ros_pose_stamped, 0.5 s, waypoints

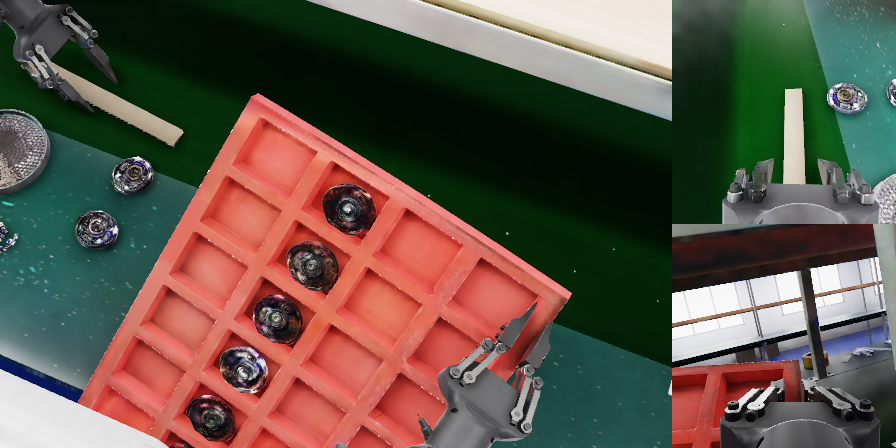R 382 -284 202, 98 -21 -4, -22 -95 -20, 19. L 535 326 25, -7 -59 -81, -99 12 0, 53. Camera 38 -222 984, 41 17 -90, 39 -92 0
right_pose: {position: {x: 0.3818, y: -0.2844, z: 0.2016}, orientation: {x: 0.706, y: -0.150, z: 0.692, w: 0.004}}
right_gripper: {position: 0.0190}
left_pose: {position: {x: 0.5345, y: 0.3262, z: 0.0254}, orientation: {x: 0.630, y: -0.712, z: 0.207, w: 0.232}}
left_gripper: {position: 0.0531}

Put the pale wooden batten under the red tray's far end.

right_pose: {position: {x: 0.3820, y: -0.2845, z: 0.2018}, orientation: {x: 0.706, y: -0.150, z: 0.692, w: 0.005}}
right_gripper: {position: 0.0000}
left_pose: {position: {x: 0.5366, y: 0.3291, z: 0.0229}, orientation: {x: 0.629, y: -0.716, z: 0.200, w: 0.228}}
left_gripper: {position: 0.0520}
